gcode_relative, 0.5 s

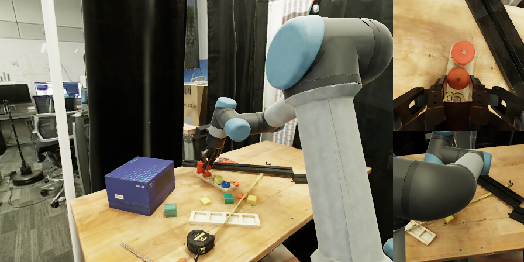R 656 -159 67, 32 2 -95, 7 -100 0, 33. Camera 52 474 444, 71 -66 -25, -69 -73 -3

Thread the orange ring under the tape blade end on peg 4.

G91 G1 X5.5 Y0.0 Z-2.8 A-1.2 B16.4 C-0.2 S16.9
